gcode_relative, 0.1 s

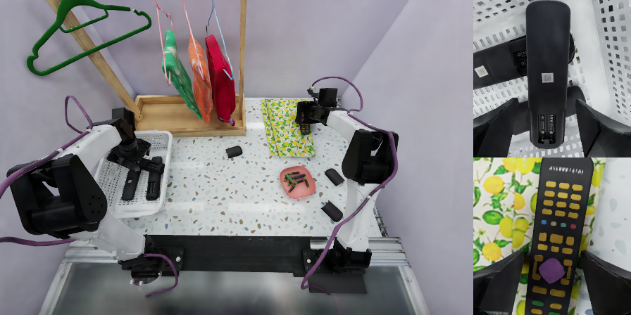R 617 -307 31, 72 8 -69, 10 -99 0, 65. L 349 423 66, 11 41 -91, 96 -26 0, 69. Camera 29 26 703, 47 0 -88, 1 -100 0

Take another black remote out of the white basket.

T1 G91 G1 X0.0 Y0.0 Z0.0 A0.0 B0.0 C0.0 S66.2
T2 G91 G1 X0.3 Y0.0 Z-2.3 A0.0 B0.0 C0.0 S67.9
